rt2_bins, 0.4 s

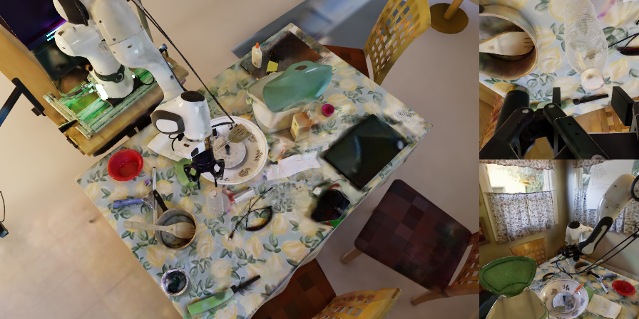R 667 -104 232, 37 -30 -88, 62 78 -1, 55. Camera 1058 -374 1369, -29 33 -90, 75 66 0

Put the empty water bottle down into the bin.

0 136 123 110 128 128 128 97
